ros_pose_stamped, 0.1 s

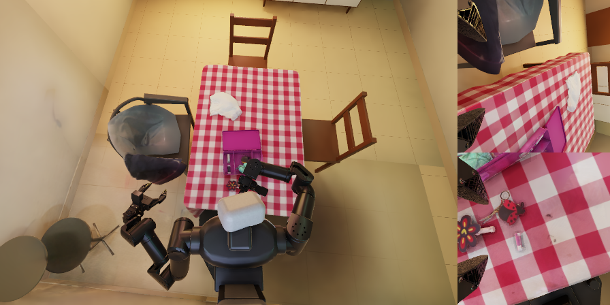R 275 -70 75, 1 0 -100, -89 45 -1, 74. L 273 442 204, 75 -32 -57, -38 -92 1, 92. Camera 74 45 1368, 33 -1 -94, -1 -100 1
right_pose: {position: {x: 0.2747, y: -0.0701, z: 0.0748}, orientation: {x: -0.522, y: 0.853, z: -0.005, w: 0.004}}
right_gripper: {position: 0.0736}
left_pose: {position: {x: 0.2733, y: 0.4416, z: 0.2041}, orientation: {x: 0.871, y: -0.170, z: 0.452, w: 0.094}}
left_gripper: {position: 0.0924}

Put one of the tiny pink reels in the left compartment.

right_pose: {position: {x: 0.2477, y: -0.0661, z: 0.0657}, orientation: {x: -0.596, y: 0.803, z: -0.003, w: 0.003}}
right_gripper: {position: 0.0729}
